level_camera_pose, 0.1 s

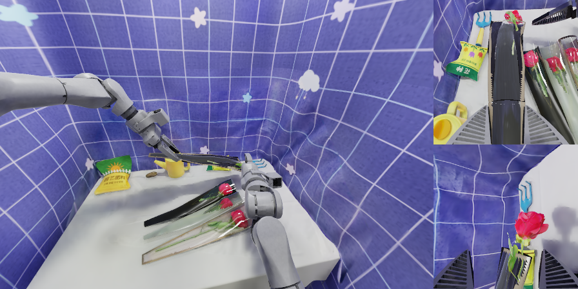R 138 453 580, 6 36 93, 3 93 -37, 96. L -181 401 591, 52 84 16, 20 7 -98, 48. Base. Camera 619, 0 51 86, 100 0 0
R535613395506536593503593463096 L455600398552584516520507402048 B500500500

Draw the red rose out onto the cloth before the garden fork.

R533613396506537593500593463096 L453600396553583517523504403004
